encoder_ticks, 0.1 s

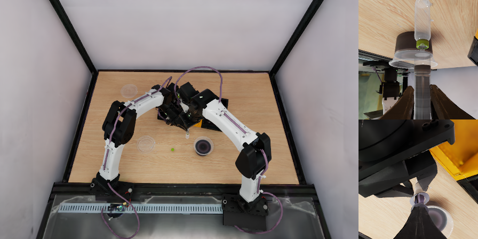R joints 44 110 105 -71 0 3, 303 -20 180, 17 16 -97, 64 -77 -1, 0. L joints -27 124 97 -61 50 -93, 309 -10 108, -34 -69 -64, 89 -45 0, 15. Camera -133 -22 968, 49 5 -87, 11 -99 0
2544,3295,3238,1237,2047,2085,0,1736,3464,3157,1352,2621,992,15

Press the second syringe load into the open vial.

2544,3282,3195,1276,2048,2086,0,1737,3458,3158,1350,2631,992,0
